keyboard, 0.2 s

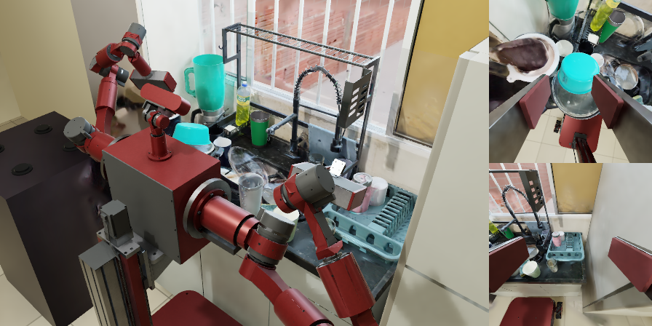R 248 634 858, 58 37 72, 78 1 -63, 92. L -311 759 1569, 30 85 44, 91 -11 -41, 47. Camera 1125, 0 56 83, 100 0 0

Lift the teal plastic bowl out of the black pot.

R> x1 L> d23 f21 s13 i6 e12 j8 x2
